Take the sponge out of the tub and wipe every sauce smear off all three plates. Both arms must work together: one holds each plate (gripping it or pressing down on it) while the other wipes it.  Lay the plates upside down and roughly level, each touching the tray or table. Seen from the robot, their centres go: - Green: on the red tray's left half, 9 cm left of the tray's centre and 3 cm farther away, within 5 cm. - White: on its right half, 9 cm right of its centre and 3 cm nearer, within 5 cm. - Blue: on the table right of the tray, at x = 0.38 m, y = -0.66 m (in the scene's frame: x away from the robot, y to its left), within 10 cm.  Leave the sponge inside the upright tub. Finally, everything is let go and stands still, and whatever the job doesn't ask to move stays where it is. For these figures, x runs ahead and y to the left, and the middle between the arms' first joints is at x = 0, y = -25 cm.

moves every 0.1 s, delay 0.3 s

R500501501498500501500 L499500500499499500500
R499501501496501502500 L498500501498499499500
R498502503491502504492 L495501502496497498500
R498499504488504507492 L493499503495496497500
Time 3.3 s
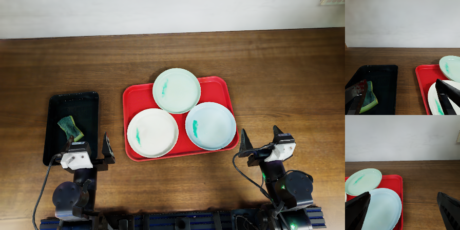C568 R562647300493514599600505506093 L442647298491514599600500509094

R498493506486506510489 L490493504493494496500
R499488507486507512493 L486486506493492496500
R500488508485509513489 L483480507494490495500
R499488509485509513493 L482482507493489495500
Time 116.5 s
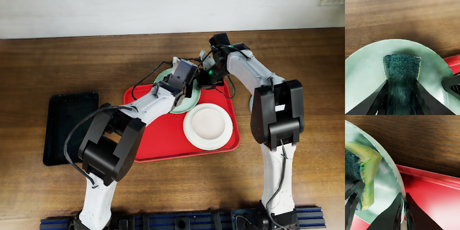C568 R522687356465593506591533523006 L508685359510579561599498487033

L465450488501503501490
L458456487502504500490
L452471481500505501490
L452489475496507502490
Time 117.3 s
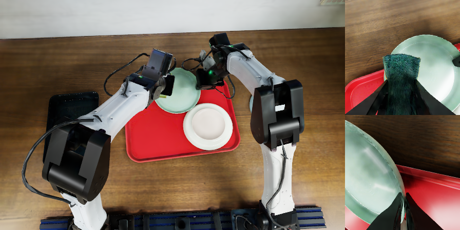C568 R522687356465593506591533523006 L489673351512584554598499480033

L476493481499507501490
L477496480498506501490
L476496479498506501490
L477495482498504501490
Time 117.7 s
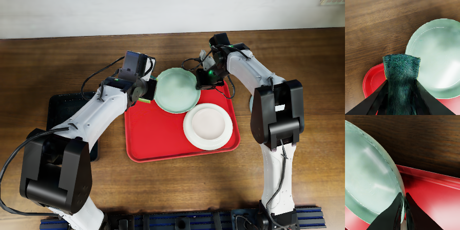C568 R522687356465593506591533523006 L479671347515585551597498474033

L481495483499504501490
L484496484499504501490
L487497485499503501490
L488497486
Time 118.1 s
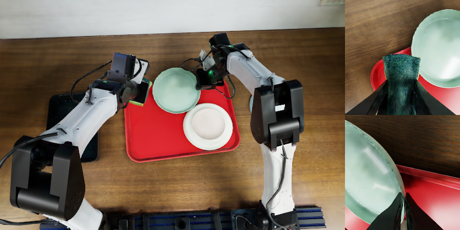C568 R522687356465593506591533523006 L473671344517586548596497471033

L488497485499502501490
L486497485
L485496485498502501490
L487497486
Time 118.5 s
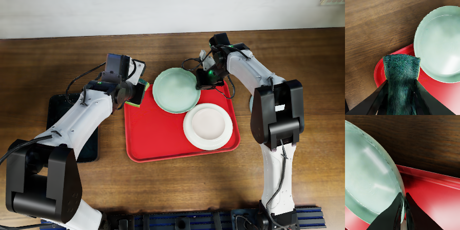C568 R522687356465593506591533523006 L471670343518586548595497469033

L491497488
L494496490
L494496489
L494496490
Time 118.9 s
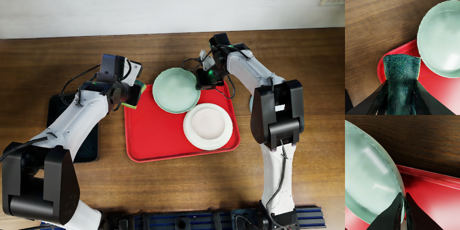C568 R522687356465593506591533523006 L469671341519587546595496468033

L493496490
L495497492
L496500495
L498502496
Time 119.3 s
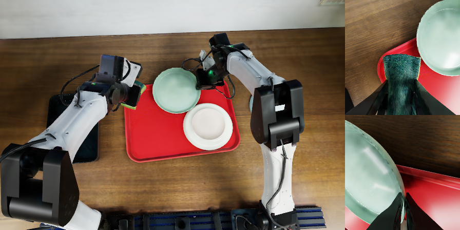C568 R522687356465593506591533523006 L468670340519587546594497467033

L499502498
hold
hold
hold
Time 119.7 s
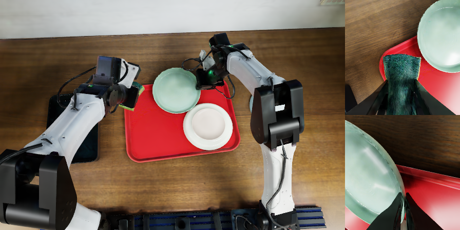C568 R522687356465593506591533523006 L467670339519587546594497467033

L506500503
L512501505501500500490
L525502511502499500490
L536504517503498501490
L536505520503497501490
L535506524504495501490
L535504527505494502490
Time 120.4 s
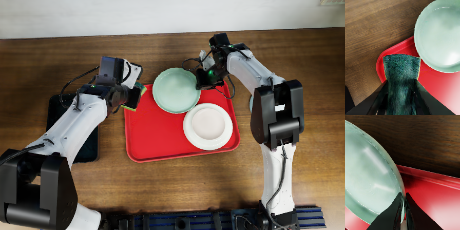C568 R522687356465593506591533523006 L473669339520586546594497465033

L539504529505494502490
L528503524504495502490
L527504524504494501490
L531504526505494501490
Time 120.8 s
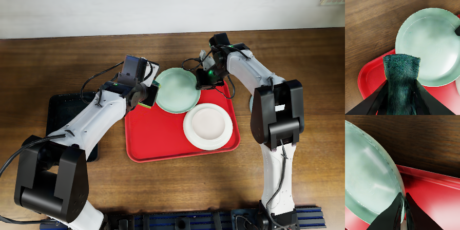C568 R522687356465593506591533523006 L486671344519585549594499465033

L540505528505495501490
L531505521504495502490
L527513520504495502490
L526521521504494502490
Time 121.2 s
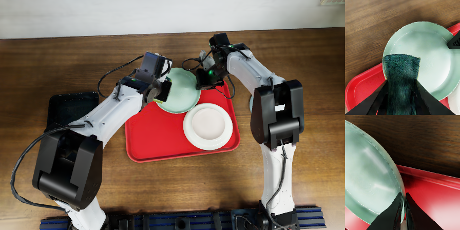C568 R522687356465593506591533523006 L495672349518584551594500466033

L524523519503495501490
L516532512502496501490
L508536510503496501490
L502535511502496502490
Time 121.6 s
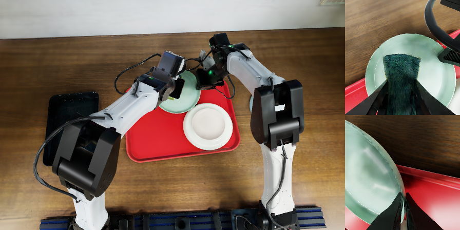C568 R522687356465593506591533523006 L503677353516583553594502467033

L497540505498497503490
L495537505497495503490
L494531506497493502490
L493524505498487501490
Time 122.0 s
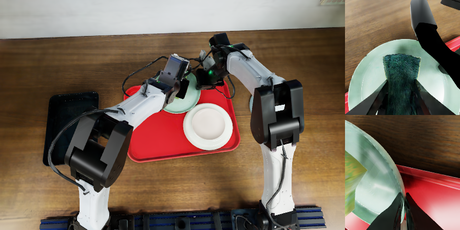C568 R522687356465593506591533523006 L506683357517580557595502468033

L491520504499481500490
L489519503499476500490
L487520502499473500490
L487520501499472500490
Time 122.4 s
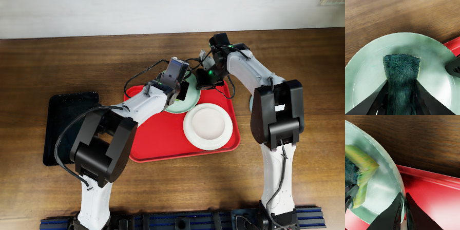C568 R522687356465593506591533523006 L505685357515581557597500474033

L486520500499471500490
L489520502499483502490
L492520503499496504490
L496520504498507506490
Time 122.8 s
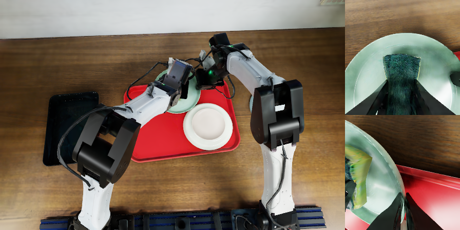C568 R522687356465593506591533523006 L503685357506580559600497495033

L499520505498514507490
L501520505498518507490
L503521503497521507490
L503522500497515506490
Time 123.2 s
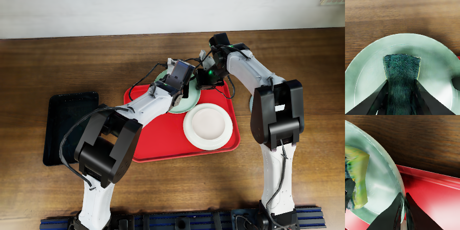C568 R522687356465593506591533523006 L503685358506580560600498494033

L503522498497509504490
L500523496497498502490
L496523495496489500490
L494523494497482499490
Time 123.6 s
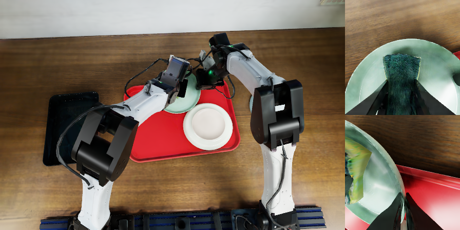C568 R522687356465593506591533523006 L504685359512580559598502479033

L491523493497477499490
L491520492497476500490
L490517493497476500490
L491499495498481501490
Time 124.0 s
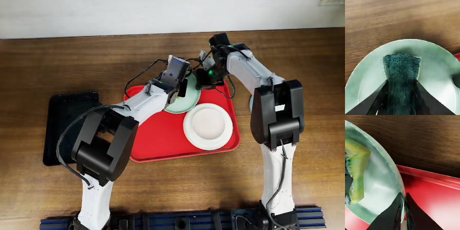C568 R522687356465593506591533523006 L503685359508580560599498489033

L491482497499486501490
L490467497500492501490
L489452498502496500490
L482454499504501499490
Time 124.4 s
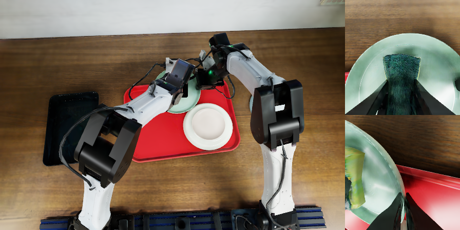C568 R522687356465593506591533523006 L500685356499582557600498505033

L475460499505505498490
L464476492502508499490
L474493492500508501490
L477500489498510501490
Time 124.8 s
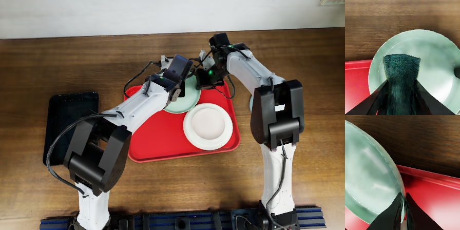C568 R522687356465593506591533523006 L495673352499583555600498505033

L475498488498512501490
L471495484498513500490
L477491493501510500490
L483493494501510500490
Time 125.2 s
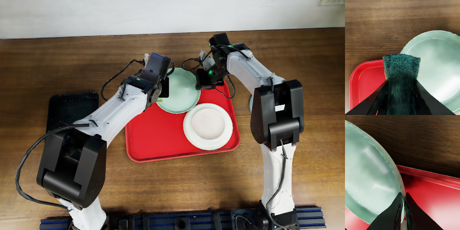C568 R522687356465593506591533523006 L484673347503585552600498497033

L486496493500510500490
L486498492499509500490
L485496494500507500490
L489497495500506500490
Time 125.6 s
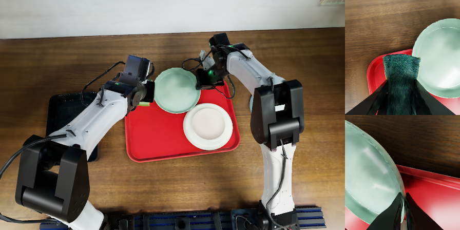C568 R522687356465593506591533523006 L475671343507586550599498489033

L492498495499506501490
L496500497499504501490
L496499498500504501490
L495499497500503500490
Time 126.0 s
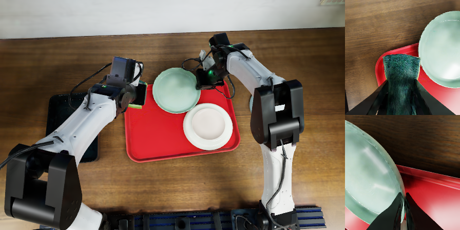C568 R522687356465593506591533523006 L470670341510586549599497484033

L493499497
L493498497500503500490
L494499497
L497499498
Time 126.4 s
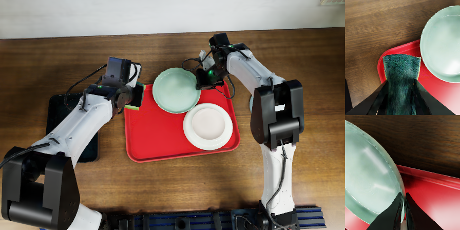C568 R522687356465593506591533523006 L468670340512587549598497481033

hold
hold
hold
hold
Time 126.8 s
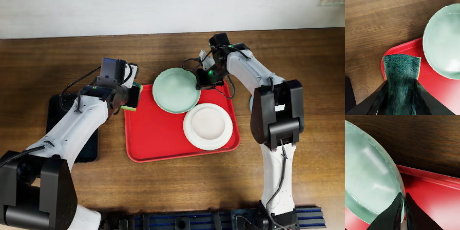C568 R522687356465593506591533523006 L467669339513587548598497479033

R499500500 L495501498
R499499500 L490500496
R500498500 L477500491500498500490
R500497500 L468500488
R500497500 L473500490
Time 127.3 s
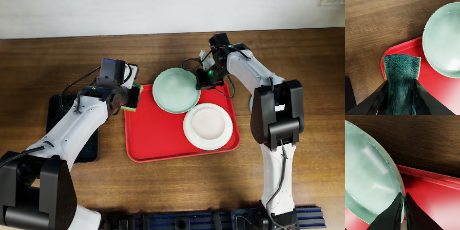C568 R522687356465593506591533523006 L466670338513587548598497479033

R499496500 L473500490501500500490
R499494500 L471500488500500500490
R499493499 L467500487
R498492499 L465500487501499500490
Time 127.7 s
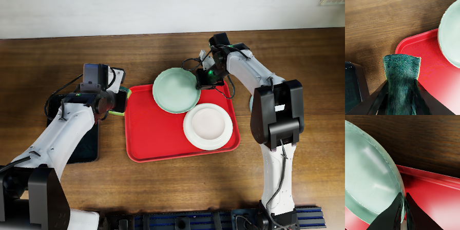C568 R522687356465594506592532524006 L455670334511587548598497483033

R498490499 L466501485
R498489499 L468502485500500500490
R498487500 L467501486
R497486500499500503494 L467502486500501500490
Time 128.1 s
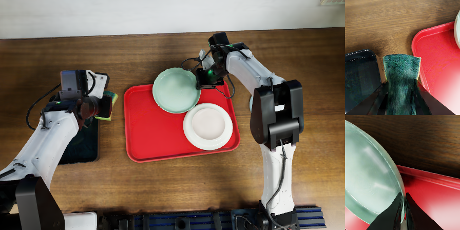C568 R522687356467594506592531524006 L442670329509587549599497487033

R497485500499500504494 L467502486
R495485500499501505494 L468502485501501500490
R493486499499501506494 L470501486
R493486499499501507494 L474502488501502499490
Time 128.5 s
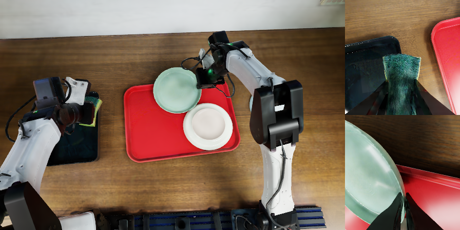C568 R523686356470595506593528526006 L429670323507587549600497491033

R492485499499501507494 L481501492
R492485499499501507494 L487506495500503499490
R492484499499501507494 L491509498
R492484499499501507494 L492512499
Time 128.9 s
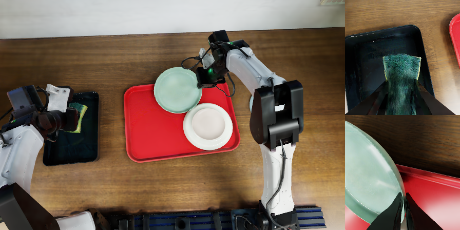C568 R524686356470595506593527526006 L418670318506587549600497493033

R492484499499501507494 L493515499499501499490
R491484499499501508494 L494516499
R491484499499501508494 L496516499
R491484499499501508494 L498516500
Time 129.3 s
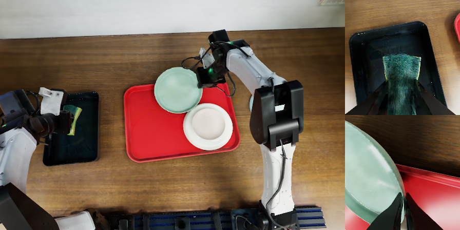C568 R524685356471595506593527526006 L415670317506586551600498491033

R491484499499501508494 L500517501
R491484499499501508494 L501519501499500497490
R490485499499501508494 L501516501499500497490
R490486500500501508494 L501514501498500497490
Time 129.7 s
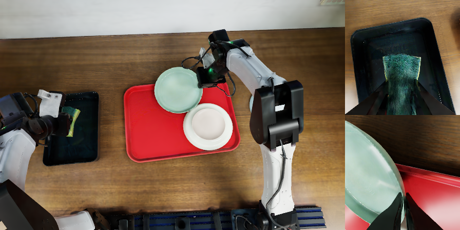C568 R524685356471596506593526526006 L413672316506586551600499491033

R490486501501500508495 L501511501498500498490
R491487500500500508495 L500510502
R491488500500500507495 L500510502
R491489501501499506495 L500510502
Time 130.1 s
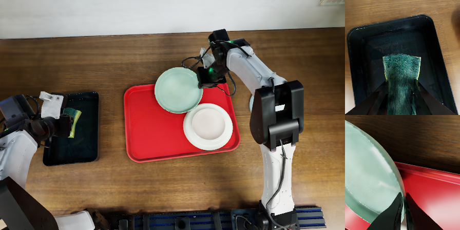C568 R524685356471596505593527524006 L414674316506586551600498491033

R491490501502499505495 L501507501
R492490501502499504495 L501503501
R494492501502499503495
R496497500
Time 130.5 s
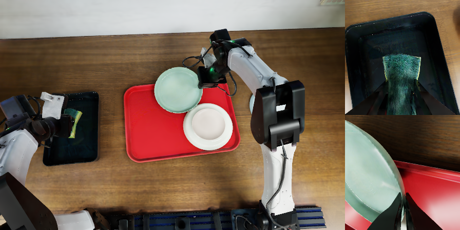C568 R524684355468595504593530523005 L414676316507587549600497491033

R497501500
R499503499
R499503499
R500503499
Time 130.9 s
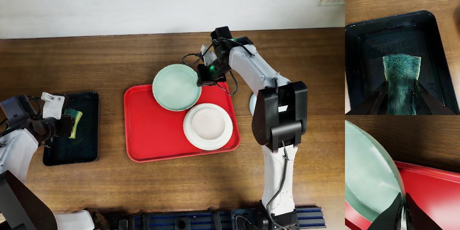C568 R523681356466594506592532524005 L414677316507587549600497491033

R500503499
R501503499
R501503499
R501503499
R501503499
R501503499
R501499499 L499503501
R501495499 L499507500
R499483498502498496495 L500518499
R497471499506496493495 L502528497
R494462503514494488495 L504535495498500498490
